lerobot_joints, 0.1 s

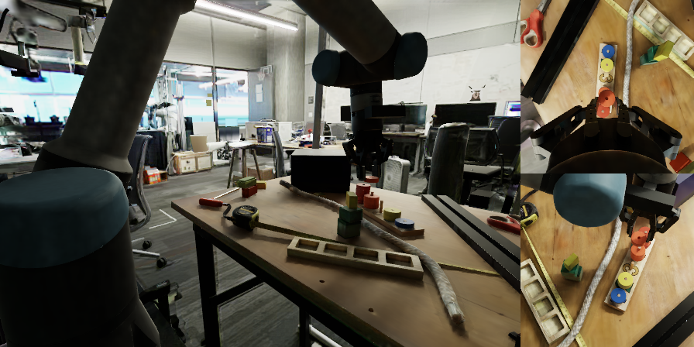R joints -186 -65 89 -111 -99 108, 631 27 103, -6 -14 -99, -92 40 0, 33. Camera -1 -319 250, 61 76 -21, 78 -63 -2
{"j1.pos": -186.3, "j2.pos": -65.3, "j3.pos": 89.4, "j4.pos": -111.4, "j5.pos": -98.8, "j6.pos": 107.7, "grip.pos": 39}

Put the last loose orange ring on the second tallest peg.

{"j1.pos": -186.2, "j2.pos": -64.2, "j3.pos": 87.9, "j4.pos": -110.1, "j5.pos": -99.0, "j6.pos": 111.4, "grip.pos": 0}
